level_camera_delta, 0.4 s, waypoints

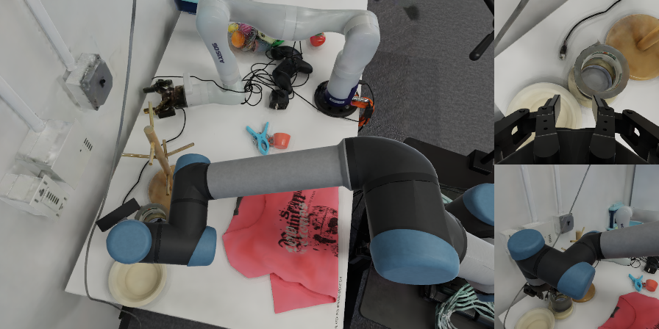R -267 877 235, -21 94 27, 79 0 61, 40. Camera 1026, 0 89 45, 100 0 0

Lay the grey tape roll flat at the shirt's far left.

R471581541500500500499
